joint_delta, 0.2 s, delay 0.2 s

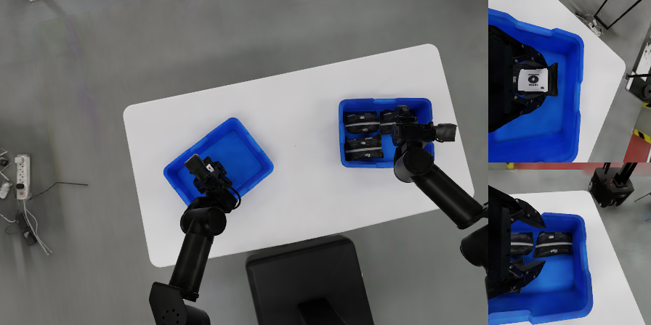R joints -47 -30 58 -65 -140 -45 -62, 565 -355 60, 24 -27 -93, -94 19 -29, 83. L joints -49 44 -67 -74 115 20 55, 537 329 41, 36 20 -91, 48 -88 0, 65. Camera 459 209 1233, 7 -1 -100, -21 -98 0

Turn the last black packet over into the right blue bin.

R611366400212506524484505 L533599596337578537536483
